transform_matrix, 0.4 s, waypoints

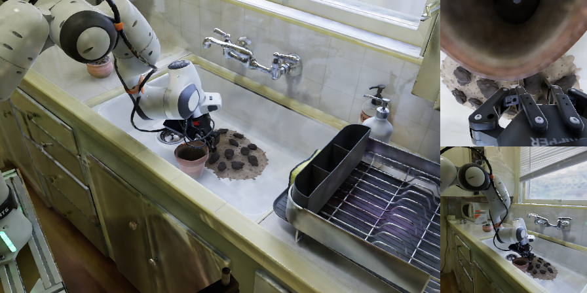R 665 83 29, 24 -8 -97, -21 97 -13, 31. Camera 91 -843 918, 43 64 -63, 83 -56 0
matrix: -0.948 -0.207 0.243 0.665 -0.231 0.970 -0.076 0.083 -0.220 -0.129 -0.967 0.029; gripper: 0.031

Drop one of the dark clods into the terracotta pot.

matrix: -0.947 -0.208 0.243 0.630 -0.233 0.969 -0.079 0.069 -0.220 -0.131 -0.967 0.151; gripper: 0.000
